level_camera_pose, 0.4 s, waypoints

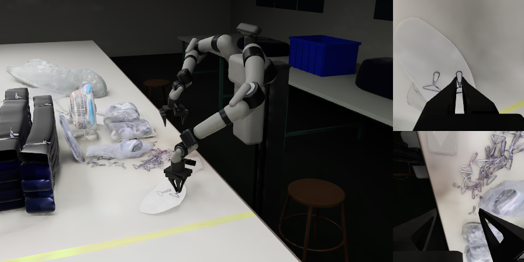R -115 678 1970, 0 100 1, -95 0 -31, 89. L -74 805 1502, 1 100 -1, 85 -1 -52, 10. Camera 830, 0 34 94, 100 0 0
R471669742500600501405500469089 L481701626501600499585499448010

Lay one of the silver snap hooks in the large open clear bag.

L482703627501600500585499447021
